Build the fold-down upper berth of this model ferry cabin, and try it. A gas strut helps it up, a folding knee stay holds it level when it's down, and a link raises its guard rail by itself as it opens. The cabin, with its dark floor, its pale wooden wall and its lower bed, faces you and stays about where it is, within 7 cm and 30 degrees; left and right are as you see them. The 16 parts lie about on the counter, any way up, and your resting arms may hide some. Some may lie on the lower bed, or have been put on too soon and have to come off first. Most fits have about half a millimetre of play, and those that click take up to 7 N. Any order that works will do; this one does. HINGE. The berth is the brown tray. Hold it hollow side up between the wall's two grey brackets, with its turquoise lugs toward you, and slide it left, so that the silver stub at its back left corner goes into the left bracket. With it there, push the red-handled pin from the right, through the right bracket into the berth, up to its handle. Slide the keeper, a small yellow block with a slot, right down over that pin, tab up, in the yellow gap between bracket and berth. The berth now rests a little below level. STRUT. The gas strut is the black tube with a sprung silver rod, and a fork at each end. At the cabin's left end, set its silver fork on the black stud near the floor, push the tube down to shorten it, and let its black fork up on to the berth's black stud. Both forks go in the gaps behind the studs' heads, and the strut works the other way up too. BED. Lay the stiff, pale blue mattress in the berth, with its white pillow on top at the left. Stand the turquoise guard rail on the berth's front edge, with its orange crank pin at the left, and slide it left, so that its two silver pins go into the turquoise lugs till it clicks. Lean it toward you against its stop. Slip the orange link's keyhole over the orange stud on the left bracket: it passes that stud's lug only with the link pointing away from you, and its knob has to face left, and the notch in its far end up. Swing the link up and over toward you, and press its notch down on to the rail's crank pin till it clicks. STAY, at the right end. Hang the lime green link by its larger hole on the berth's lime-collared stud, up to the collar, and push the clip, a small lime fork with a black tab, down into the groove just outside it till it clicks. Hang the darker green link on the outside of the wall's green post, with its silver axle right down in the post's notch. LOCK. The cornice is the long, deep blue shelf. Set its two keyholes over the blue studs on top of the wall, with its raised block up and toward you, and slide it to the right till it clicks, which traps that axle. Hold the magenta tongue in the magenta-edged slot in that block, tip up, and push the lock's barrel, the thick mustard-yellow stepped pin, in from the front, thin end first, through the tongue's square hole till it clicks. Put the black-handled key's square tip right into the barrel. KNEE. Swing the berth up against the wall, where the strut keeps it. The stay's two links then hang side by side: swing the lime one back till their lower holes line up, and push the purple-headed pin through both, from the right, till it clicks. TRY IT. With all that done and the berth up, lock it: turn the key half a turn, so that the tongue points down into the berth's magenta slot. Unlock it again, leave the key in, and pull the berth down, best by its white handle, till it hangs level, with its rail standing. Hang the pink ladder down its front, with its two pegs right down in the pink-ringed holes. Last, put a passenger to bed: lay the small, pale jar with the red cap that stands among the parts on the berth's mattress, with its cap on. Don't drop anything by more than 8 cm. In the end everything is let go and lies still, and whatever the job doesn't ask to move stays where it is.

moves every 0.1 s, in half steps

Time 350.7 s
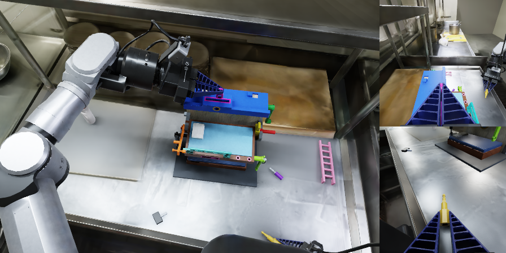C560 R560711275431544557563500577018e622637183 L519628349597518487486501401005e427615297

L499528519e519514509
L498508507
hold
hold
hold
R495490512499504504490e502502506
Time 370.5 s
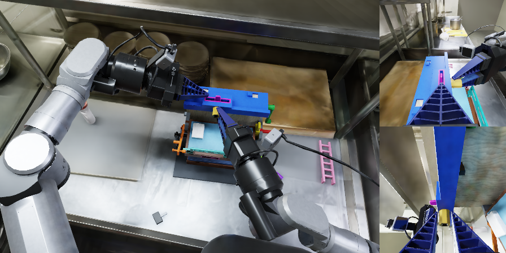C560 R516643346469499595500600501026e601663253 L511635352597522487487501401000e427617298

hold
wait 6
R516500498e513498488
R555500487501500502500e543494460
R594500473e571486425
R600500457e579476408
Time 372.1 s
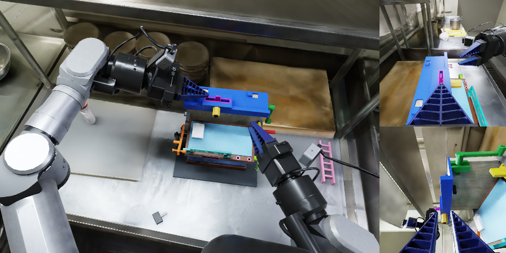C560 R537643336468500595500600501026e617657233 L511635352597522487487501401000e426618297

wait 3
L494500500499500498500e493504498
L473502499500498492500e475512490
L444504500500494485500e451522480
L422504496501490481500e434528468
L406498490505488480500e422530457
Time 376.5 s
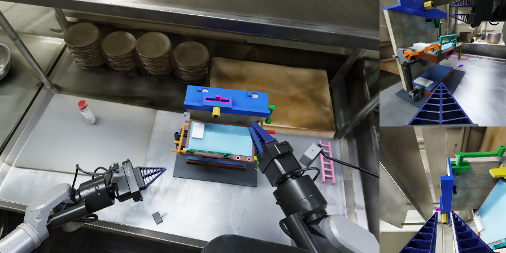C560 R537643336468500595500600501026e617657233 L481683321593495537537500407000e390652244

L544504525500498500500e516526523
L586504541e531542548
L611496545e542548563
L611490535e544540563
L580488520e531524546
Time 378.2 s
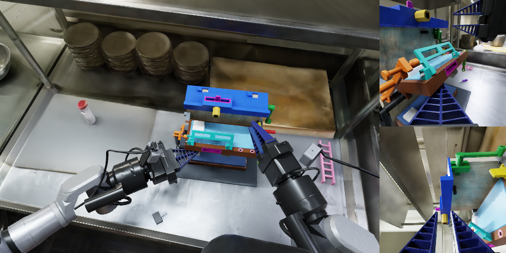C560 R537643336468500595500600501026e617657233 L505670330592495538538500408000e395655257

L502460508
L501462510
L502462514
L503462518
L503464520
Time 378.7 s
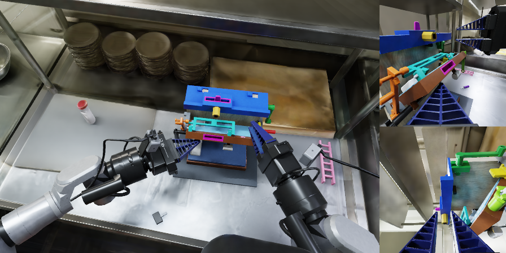C560 R537643336468500595500600501026e617657233 L506661334592495538538500407000e394649261

L502468522
L503472526
L502474531
L502476532
L501484527
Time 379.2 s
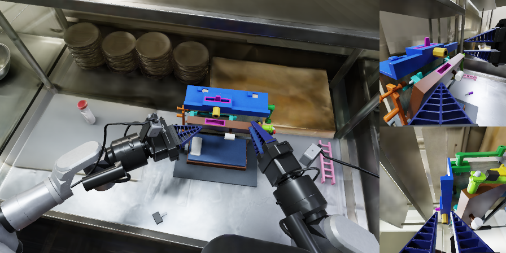C560 R537643336468500595500600501026e617657233 L507654340592495538538500407000e395645267

L500490516
L499494513
L499496511
L499496511
L499496511
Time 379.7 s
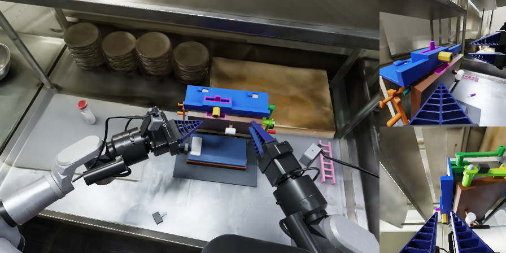C560 R537643336468500595500600501026e617657233 L507653343593495538538500407000e396644269

L499496511
L498498507
hold
hold
hold
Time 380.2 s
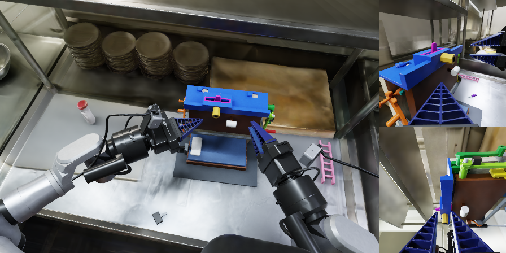C560 R537643336468500595500600501026e617657233 L507652344592495538538500407000e396643270

hold
hold
hold
hold
hold
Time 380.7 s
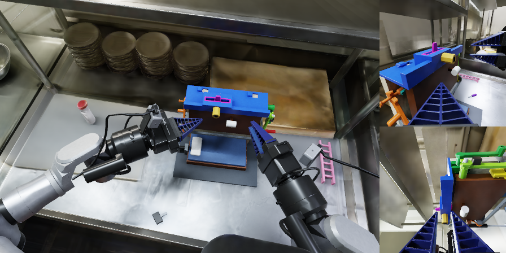C560 R537643336468500595500600501026e617657233 L507652344592495538538500407000e396643270

hold
hold
L484502502e494498493
L439506506498500499500e481490474
L386510508e466478451
L356510503e461466440
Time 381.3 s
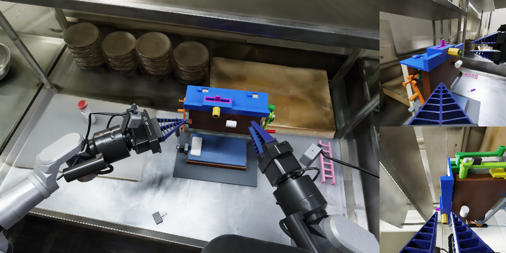C560 R537643336468500595500600501026e617657233 L491653344593494537537499407000e392640264

L357502493e464458441
L382496484502498501500e473460451
L426496487e483472469
L469498494e494488487
L493498498
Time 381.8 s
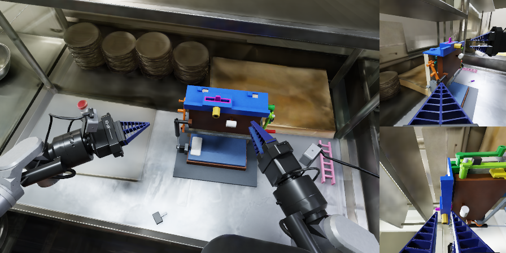C560 R537643336468500595500600501026e617657233 L471652342593495538538500407000e387633255

hold
hold
hold
R494502502503496495500e502494501
R480508503506490484500e506484509
R466520505513484470500e509472518
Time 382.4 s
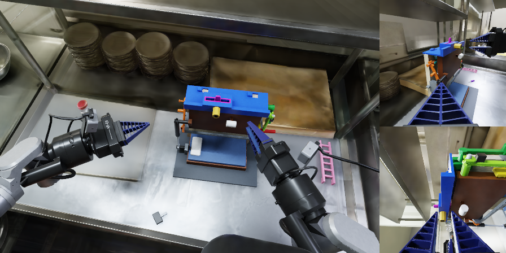C560 R534644336463499593508600505026e618654235 L471652341593494537537500407000e387633255

R454534506519478456500e511458526
R453556504523472440500e514444529
R463578500527466429500e515434527
R484602496526464420500e514428523
R517624493523464415500e513424517
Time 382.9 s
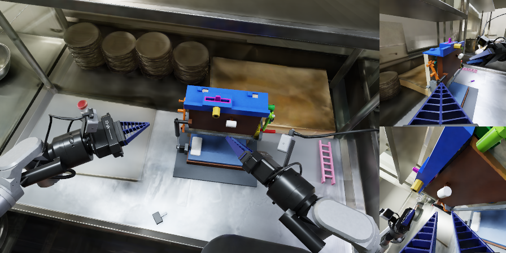C560 R525663335438509578557573537026e622640240 L471652341593494537537500407000e387633255

R554636492519464414500e513422509
R594638489514464413500e511424501
R631634486508468415500e510428491
R654618482504474422500e508436485
R657596475498478432500e506446484
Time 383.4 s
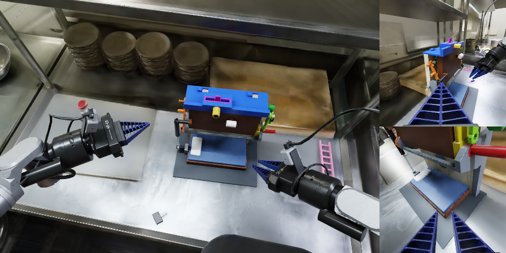C560 R553696329438551560575516564026e625622239 L471652341593494537537500407000e387633255

R647570475494484446500e504456482
R620546478494490460500e502468485
R575524486496494478500e501482489
R530508496500498492500e501494496
R506502500
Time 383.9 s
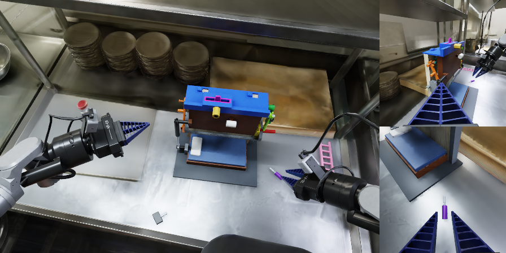C560 R573705325448567554572500569026e625616237 L471652341593494537537500407000e387633255

hold
hold
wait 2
R499506502500500500508
R497512505500500500508
R495514505500500500505
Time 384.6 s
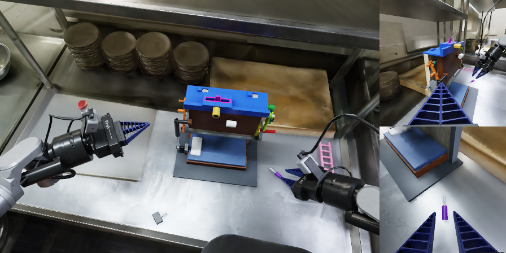C560 R573706325449566554572500569033e625617237 L471652341593494537538500407000e387633255

R499508504
R499508502
R499512502
R497512503
R499510504
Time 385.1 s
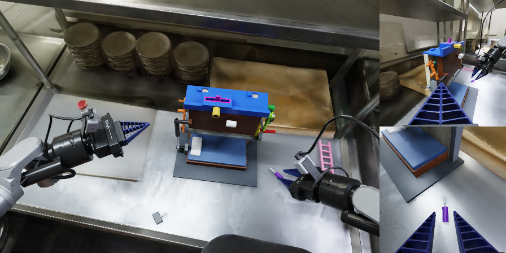C560 R572708326448566554572500569034e625618239 L471652341593494537538500407000e387633255

R501508504
R501508502
R499508504
R499508504
R501506504
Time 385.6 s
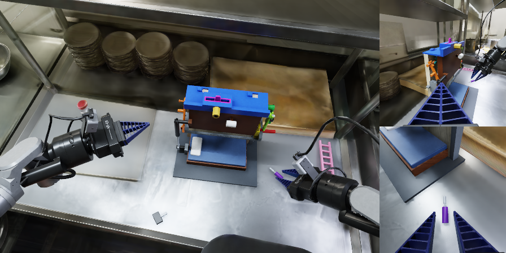C560 R572710326449567554572499569034e624619240 L471652341593494537538500407000e387633255

R499504502
R499504502
R499506502
R501506502
R501506502
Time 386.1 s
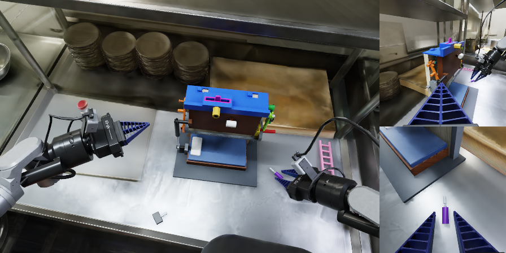C560 R571711327449567554572500569034e624620240 L471652341593494537538500407000e387633255

R501504504
R499504504
R499504502
R499504502
R501506502
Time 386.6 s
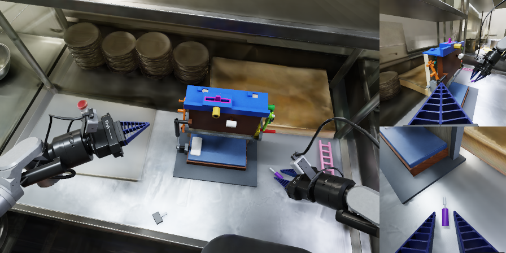C560 R571712327449566554572499569034e624621241 L471652341593494537538500407000e387633255

R501508502
R501504502
R501500502500500500466
R501500502500500500466
R501500502500500500480
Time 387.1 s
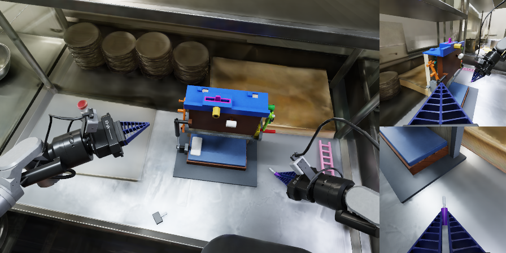C560 R571713327449567554572500569011e624621241 L471652341593494537538500407000e387633255

R501500502500500500490
R501500502500500500490
R500500500500500500490
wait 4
R508490514503498497490e500500500
R529458548510490491490e497498505
R556414586521484484490e496494509
R574378607527484485490e495492512
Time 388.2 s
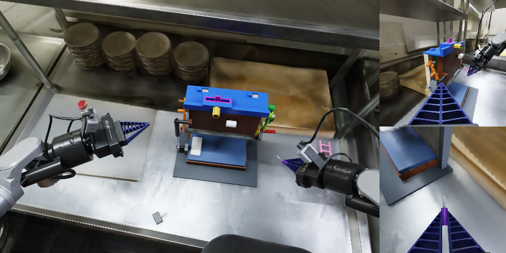C560 R576705335449566554566490574011e623621242 L471652341593494537538500407000e387633255

R574362598527484486490e493490512
R563372572524486489490e494492510
R540412543517492495490e497494505
R517464518506498500490e499498502
R505494503
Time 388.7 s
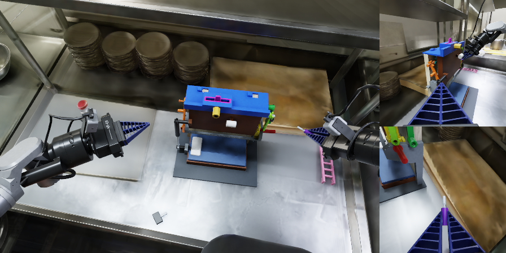C560 R589681350447561559557473578011e622619244 L471652341593494537538500407000e387633255

hold
R501496502
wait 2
R491494505501494498490e497502505
R467484509505480497490e489508522
R438468515511462495490e478516541
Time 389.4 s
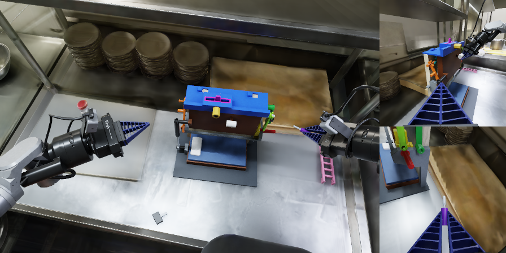C560 R584679351442561554547470583011e621621247 L471652341593494537538500407000e387633255

R423458512514452496490e468522552
R421456507516450500490e464522553
R434462499515458502490e466518544
R458474497509474502490e478512527
R485488500504490501490e490506511
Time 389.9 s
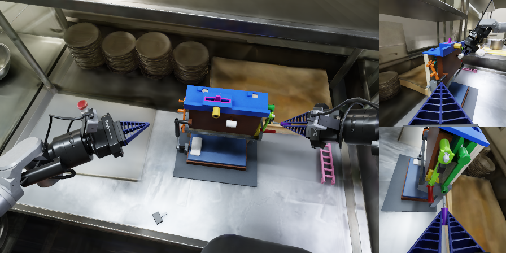C560 R568670351426556537516461591011e613625258 L471652341593494537538500407000e387633255

hold
hold
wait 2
L513514494501502502500e502508501
L548550477503504503500e505530505
L598590447505510505500e515560508
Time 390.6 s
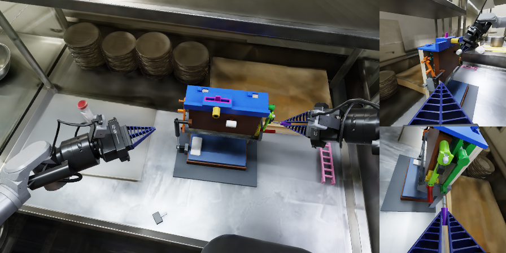C560 R568670351426556537515460590011e613625258 L478659339593496536536503407000e389637256

L646610409510518506500e526584514
L683596372516526504500e539594521
L705568338520534499500e550596526
L700530320526536495500e560588530
L672500322525534493500e559574528
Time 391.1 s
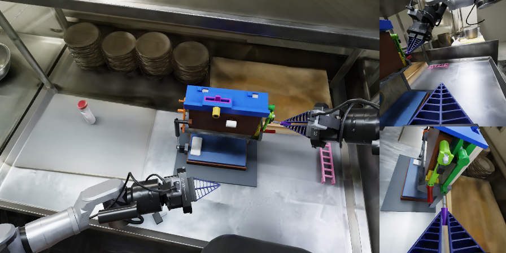C560 R568670351426556537515460590011e613625258 L520679307599495515515520403000e398658260

L625480349523528492500e551554521
L573480402515518494500e533532514
L528490459505508497500e514512507
L508498492
hold
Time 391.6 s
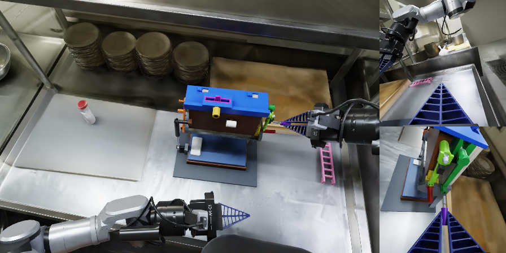C560 R568670351426556537515460590011e613625258 L537676286600490500503531405000e405665263

hold
hold
L502500501e502502501
L506504509503496503500e505502505
L515508519508494506500e511504510
L522508527512492507500e517506516
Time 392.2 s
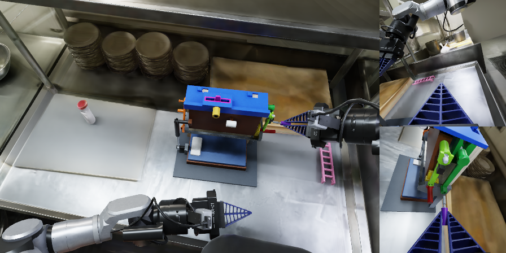C560 R568670351426556537515460590011e613625258 L539677289600493503505535406000e407666265

L527510540515488508500e522508521
L531514548516484512500e527508524
L535514553518482514500e532508529
L538512558523480517500e537508531
L537510562524480519500e540506535
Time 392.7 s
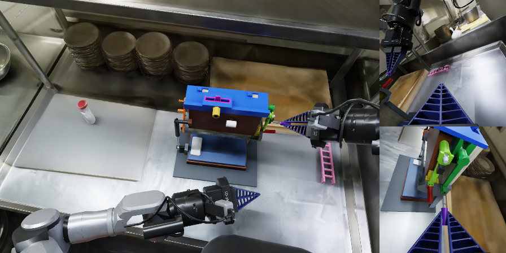C560 R568670351426556537515460590011e613625258 L546680301598503517514549414000e413668271

L535506563526480520500e543502538
L533504568526478520500e548500539
L532498566527476522500e552500538
L528494565529476523500e556496539
L524488558530476525500e556492539
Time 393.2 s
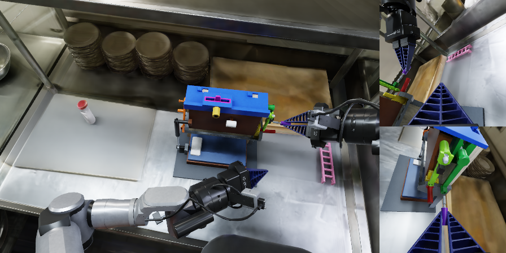C560 R568670351426556537515460590011e613625258 L555681320589516543518574435000e428668281

L517484557530476525500e557488536
L513476550527478524500e559486534
L507474548528476526500e558482532
L505468540525476524500e560480530
L501464533525478524500e557478526
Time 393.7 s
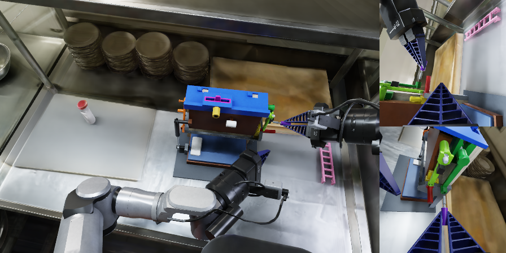C560 R568670351426556537515460590011e613625258 L556675333572522566509591459000e442664290

L495462528525478522500e554478523
L492462523522480521500e551478520
L490464515520482520500e546476517
L489464511519482518500e543478513
L489466507516484514500e540480510
